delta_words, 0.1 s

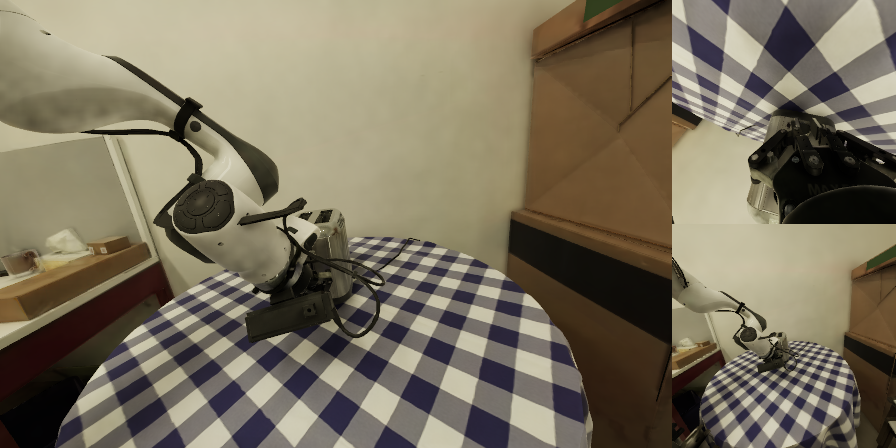R -88 288 469, 18 77 62, -98 20 3, 25. Camera 336, -4 27 96, 99 14 0

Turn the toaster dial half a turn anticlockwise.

R right 3 up 1 tipnear 1 ccw 1 tipright 10 close 25
